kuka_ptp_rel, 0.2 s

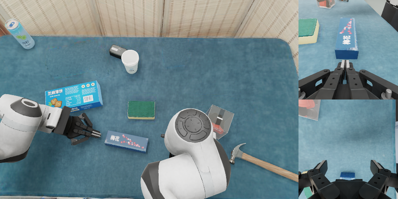R joints 12 -9 10 -157 2 150 73, 375 -104 131, 4 0 -100, -99 14 -4, 85. L joints 34 30 -20 -132 -49 122 109, 431 187 33, -12 -81 -57, -99 15 0, 1. Camera 245 -27 865, 38 2 -93, 4 -100 0

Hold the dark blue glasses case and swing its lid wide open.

R: PTP_REL {A1 -0.29, A2 2.27, A3 3.56, A4 0.61, A5 -6.40, A6 3.58, A7 9.28}
R: GRIP(84.8)
L: PTP_REL {A1 -0.07, A2 0.00, A3 0.10, A4 0.06, A5 0.04, A6 -0.08, A7 -0.05}
L: GRIP(0.1)
